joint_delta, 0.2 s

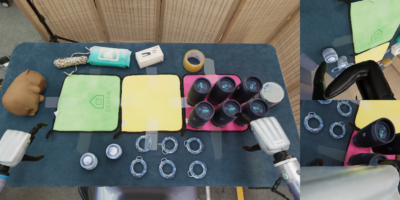R joints 23 -52 -1 -104 -83 70 -3, 371 -333 203, 19 42 -89, 91 27 32, 103, tips -11 72 138, -18 160 140, -27 81 91, -40 84 74, -56 80 64. L joints -11 -62 0 -94 90 78 7, 325 368 170, 25 -57 -78, 93 -9 36, 101, tips 22 69 139, 30 156 142, 34 79 85, 49 83 74, 61 81 59. Camera 229 -18 865, 35 1 -94, 3 -100 0

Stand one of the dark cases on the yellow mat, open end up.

R573534505490514420508493t500502499i500498501 L470502513498526475516500
